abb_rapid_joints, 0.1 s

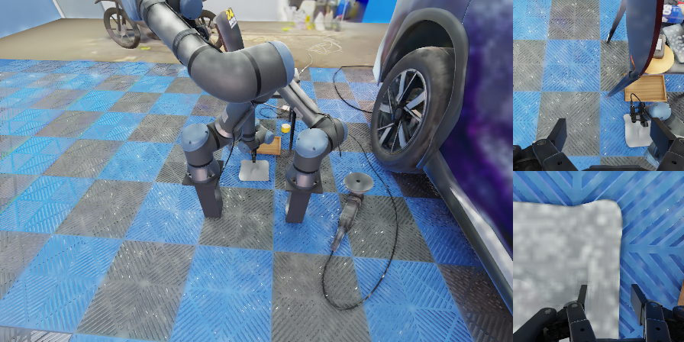R joints -43 -155 -115 -1 90 -48, 430 33 19, 0 0 -100, 100 7 0, 48. L joints -45 -53 -111 -85 70 39, 375 286 746, 49 -1 -87, 1 -100 2, 87. Camera -652 -67 1054, 68 5 -73, 8 -100 0
T_ROB_R: MoveAbsJ [-42.9,-154.7,-114.8,-0.9,90.1,-47.6], vmax, fine, tool0;
T_ROB_R: g_MoveTo 47.9;
T_ROB_L: MoveAbsJ [-45.1,-53.3,-110.9,-84.7,69.6,39.4], vmax, fine, tool0;
T_ROB_L: g_MoveTo 87.1;

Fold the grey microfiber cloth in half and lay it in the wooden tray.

T_ROB_R: MoveAbsJ [-42.9,-155.2,-114.6,-0.6,90.1,-47.6], vmax, fine, tool0;
